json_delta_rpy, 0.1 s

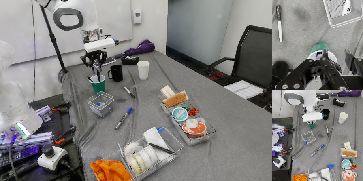R 393 65 223, -2 5 -100, -99 -11 1, 32. Camera 254 -734 610, 34 75 -57, 89 -45 -6

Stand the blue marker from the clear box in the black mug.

{"arm": {"position": {"x": -3.3, "y": -12.3, "z": -0.4}, "rotation": {"roll": 0.6, "pitch": -0.1, "yaw": -1.6}}}
